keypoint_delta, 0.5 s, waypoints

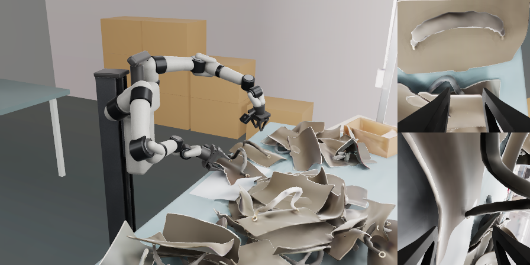R 118 784 1726, 86 50 8, 49 -87 11, 59. L 300 687 1951, 8 97 24, -58 -16 80, 34. Base. Camera 844, 0 34 94, 100 0 0

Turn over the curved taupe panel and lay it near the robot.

R499450509511492475507480483 L510495516482508481494503478 B500500500
